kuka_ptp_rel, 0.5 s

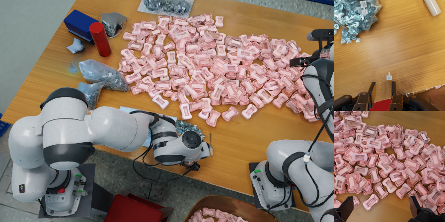R joints -5 -63 -6 -159 -1 123 -10, 348 -530 407, 47 1 -88, 1 -100 0, 90. L joints -82 25 -2 -125 -1 149 -50, 54 -78 33, -2 0 -100, -56 -83 1, 28. Camera -227 12 1225, 43 -1 -90, -3 -100 0

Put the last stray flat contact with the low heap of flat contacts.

L: PTP_REL {A1 0.05, A2 0.33, A3 0.01, A4 0.03, A5 -0.09, A6 0.28, A7 0.04}
